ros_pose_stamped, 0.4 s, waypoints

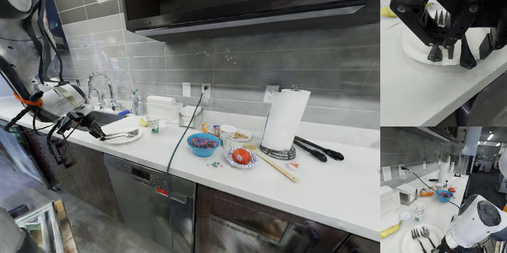R 344 422 42, 40 -5 -92, -31 -95 -8, 44. Camera 165 -393 402, 70 59 -40, 65 -76 1
pose: {position: {x: 0.3436, y: 0.4223, z: 0.0420}, orientation: {x: -0.965, y: 0.163, z: -0.203, w: 0.008}}
gripper: {position: 0.0439}

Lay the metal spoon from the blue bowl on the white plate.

pose: {position: {x: 0.3405, y: 0.4215, z: 0.1164}, orientation: {x: -0.965, y: 0.162, z: -0.206, w: 0.007}}
gripper: {position: 0.0840}
